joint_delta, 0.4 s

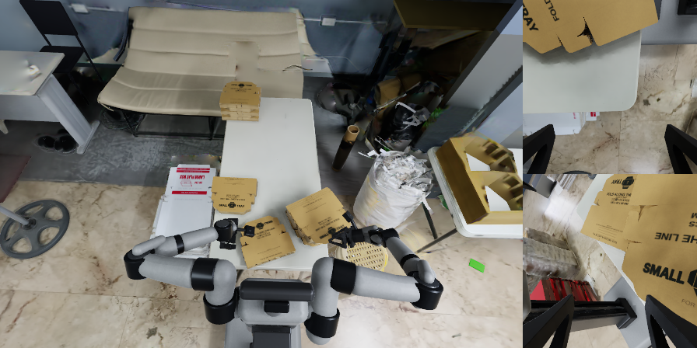R joints -42 95 -64 -106 68 17 -65, 298 -283 228, 6 83 -55, 59 -47 -65, 57. L joints -53 73 -74 -142 -6 58 -59, 295 170 203, -3 -2 -100, -100 2 3, 89. Camera -122 47 1384, 54 -1 -84, 2 -100 2

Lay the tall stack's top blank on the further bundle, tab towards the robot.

R594498469618745487417489
